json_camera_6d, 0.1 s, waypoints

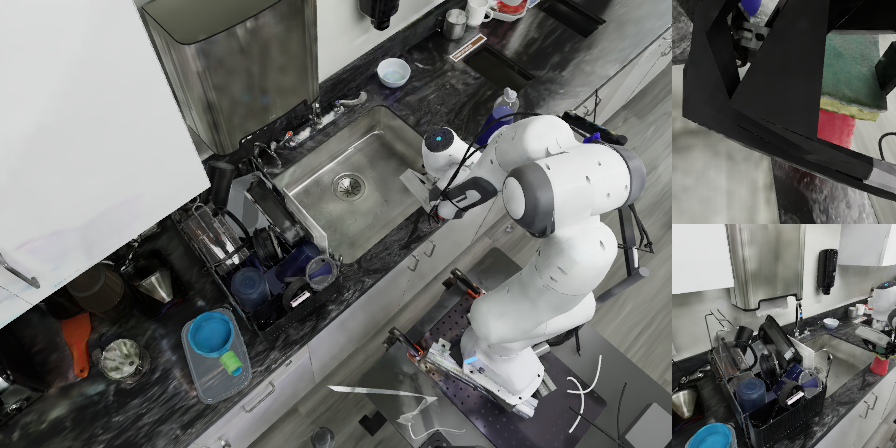R 323 -92 1459, 24 31 92, 52 76 -39, 65. Camera 1354, 0 -46 -89
{"arm": {"position": [0.323, -0.092, 1.459], "rotation": [0.817, -0.576, -0.024, 0.522, 0.758, -0.391], "gripper": 0.065}}

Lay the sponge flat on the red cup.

{"arm": {"position": [0.323, -0.092, 1.458], "rotation": [0.816, -0.578, -0.023, 0.524, 0.755, -0.395], "gripper": 0.088}}
